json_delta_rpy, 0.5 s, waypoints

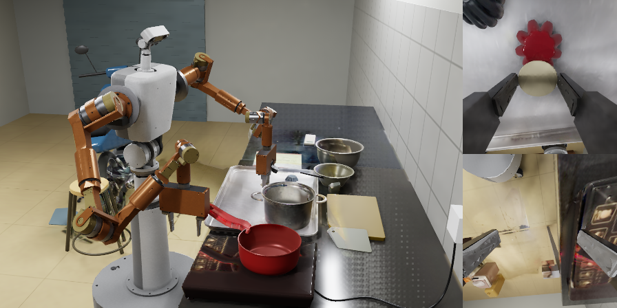R 343 -464 96, 0 -2 -100, 100 2 0, 84. L 456 93 49, 1 -1 -100, 0 -100 1, 43. Camera 940 -1679 848, -32 88 -34, 94 34 0

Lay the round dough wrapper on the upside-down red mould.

{"right": {"rotation": {"roll": 0.0, "pitch": 0.1, "yaw": 0.0}}, "left": {"position": {"x": 25.8, "y": -2.1, "z": -2.4}, "rotation": {"roll": -0.1, "pitch": 0.0, "yaw": -0.4}, "grip": 0.49}}
